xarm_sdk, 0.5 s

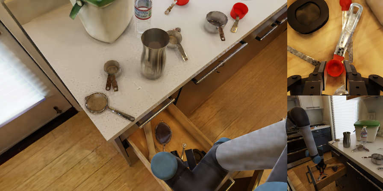R 447 97 -270, -18 -31 -93, -87 50 1, 21. Camera 488 268 552, 35 -29 -89, -64 -77 0
arm.set_servo_cartesian([447.5, 96.7, -270.1, 179.6, -20.9, -120.0])
arm.set_gripper_position(214)

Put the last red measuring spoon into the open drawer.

arm.set_servo_cartesian([445.9, 97.5, -273.0, 179.7, -20.9, -120.1])
arm.set_gripper_position(0)
